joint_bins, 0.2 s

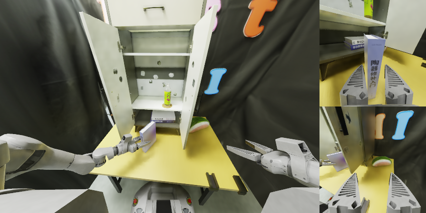R joints -124 -5 61 -150 28 -41 49, 193 -400 343, 84 22 -49, 25 -97 1, 119. L joints 13 60 125 -81 -73 -44 -10, 399 139 142, 63 -70 -33, -72 -69 7, 80. Base. Camera -116 24 765, 86 0 -50, 0 -100 0

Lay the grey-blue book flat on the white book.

128 128 128 128 128 128 128 253 128 126 127 130 127 129 128 171 128 128 128
